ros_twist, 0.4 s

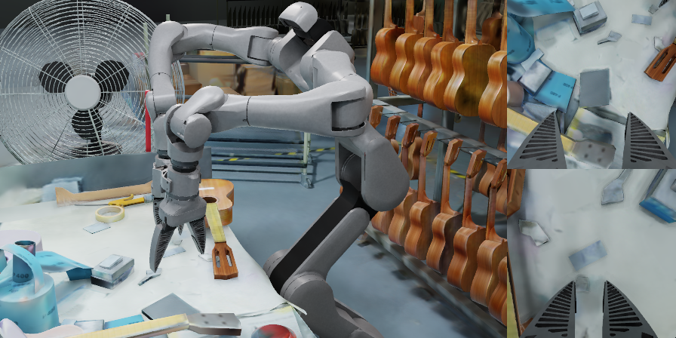R 387 -117 51, 1 -1 -100, 97 -24 1, 49. L 464 311 187, 6 -16 -98, -94 -34 0, 118. Base. Camera 734 1521 853, -33 -88 -34, -94 35 0

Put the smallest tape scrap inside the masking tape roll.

right_twist: {linear: {x: -0.028, y: -0.017, z: -0.024}, angular: {x: 0.00, y: 0.02, z: -0.09}}
right_gripper: {position: 0.049}
left_twist: {linear: {x: 0.000, y: 0.000, z: 0.000}, angular: {x: 0.00, y: 0.00, z: 0.00}}
left_gripper: {position: 0.118}
cmd_vel: {linear: {x: 0.000, y: 0.000}, angular: {z: 0.000}}
